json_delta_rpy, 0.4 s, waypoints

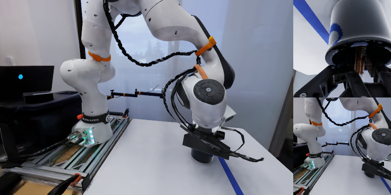R 519 9 89, 23 60 -77, -93 36 0, 29. Camera 339 -498 414, -17 95 -28, 98 17 0

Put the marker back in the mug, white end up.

{"arm": {"position": {"x": -12.8, "y": -36.4, "z": 77.2}, "rotation": {"roll": -0.4, "pitch": 0.1, "yaw": 0.2}, "grip": 0.32}}
